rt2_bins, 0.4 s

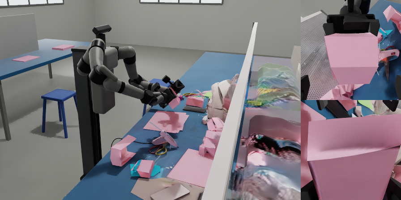R 452 -4 201, 26 89 -38, 67 11 73, 65. L 426 98 215, 5 -100 7, -67 -8 -74, 88. Camera 917 -1654 821, -32 88 -34, 94 34 0

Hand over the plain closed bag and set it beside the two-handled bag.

0 128 127 128 128 128 128 100 128 85 133 128 125 128 1
